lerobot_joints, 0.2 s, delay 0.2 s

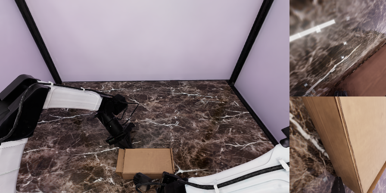R joints 95 113 67 -45 44 20, 111 -65 31, 69 0 -73, 69 -33 65, 0. L joints -38 125 84 -49 44 -28, 237 67 22, -44 -54 -72, -2 -79 61, 0. Camera -87 1 580, 76 0 -65, 0 -100 -1
{"right_j1.pos": 95.1, "right_j2.pos": 112.8, "right_j3.pos": 67.1, "right_j4.pos": -45.1, "right_j5.pos": 43.9, "right_j6.pos": 19.9, "right_grip.pos": 0, "left_j1.pos": -37.7, "left_j2.pos": 124.6, "left_j3.pos": 83.5, "left_j4.pos": -49.5, "left_j5.pos": 44.0, "left_j6.pos": -27.8, "left_grip.pos": 0}

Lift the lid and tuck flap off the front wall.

{"right_j1.pos": 95.9, "right_j2.pos": 111.9, "right_j3.pos": 67.0, "right_j4.pos": -45.4, "right_j5.pos": 43.9, "right_j6.pos": 20.6, "right_grip.pos": 0, "left_j1.pos": -37.2, "left_j2.pos": 123.1, "left_j3.pos": 83.8, "left_j4.pos": -48.4, "left_j5.pos": 45.6, "left_j6.pos": -27.1, "left_grip.pos": 0}
